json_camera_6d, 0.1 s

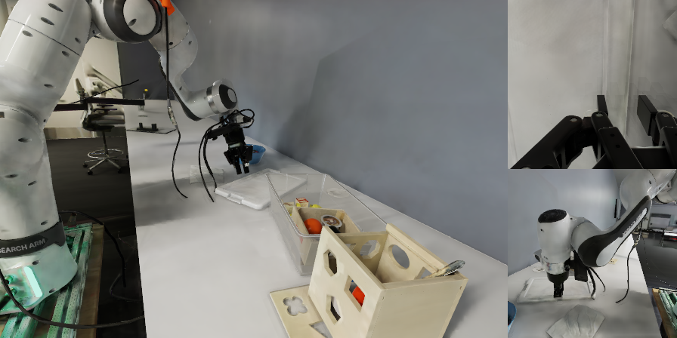R -43 7 995, 23 97 8, -75 12 65, 35. Camera 374, 5 -94 -33
{"arm": {"position": [-0.043, 0.007, 0.995], "rotation": [-0.616, 0.206, -0.760, -0.754, 0.124, 0.645], "gripper": 0.035}}

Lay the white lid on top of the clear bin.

{"arm": {"position": [-0.037, 0.022, 0.997], "rotation": [-0.615, 0.224, -0.756, -0.754, 0.112, 0.647], "gripper": 0.036}}
